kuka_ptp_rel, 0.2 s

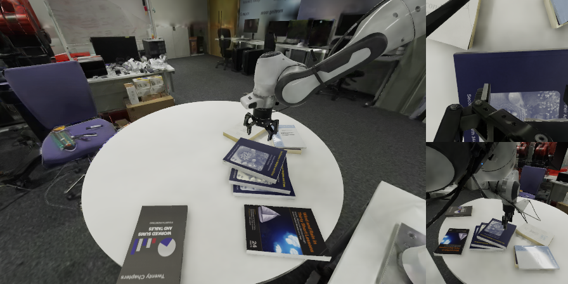R joints -64 48 61 -114 -58 127 -78, 590 -88 114, 2 -5 -100, -96 -29 0, 87. Camera 228 464 562, 63 -50 -60, -64 -77 -3

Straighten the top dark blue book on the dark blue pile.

PTP_REL {A1 2.68, A2 3.95, A3 -2.14, A4 8.64, A5 0.33, A6 -2.67, A7 -5.06}
